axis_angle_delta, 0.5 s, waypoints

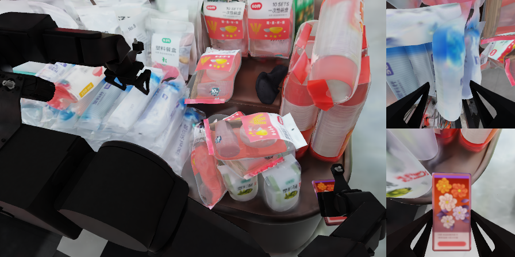R 321 -551 131, 39 17 -90, 36 -93 -2, 67. L 400 70 426, 9 -1 -100, -7 -100 0, 83. Camera -95 -396 966, 55 33 -77, 33 -93 -16

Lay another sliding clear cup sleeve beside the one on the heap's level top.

right position: -0.2 -1.4 6.6; rotation: -0.19 -0.06 -0.98 3.2; gripper: 5.6
left position: -0.1 0.1 -3.1; rotation: 0.94 0.29 -0.17 0.6; gripper: 8.4
